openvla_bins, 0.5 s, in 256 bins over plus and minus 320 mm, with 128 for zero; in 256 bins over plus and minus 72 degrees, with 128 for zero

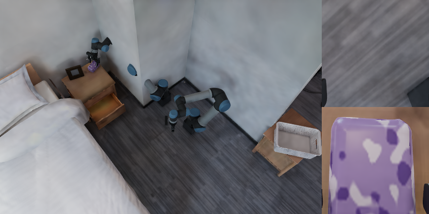R -746 -478 3062, -21 77 60, -86 -43 25, 85. L 117 199 2751, 1 49 87, 1 -87 49, 85. Camera 2947, 0 -49 -87

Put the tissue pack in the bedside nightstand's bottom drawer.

127 131 131 128 128 128 255 128 128 128 128 128 128 255
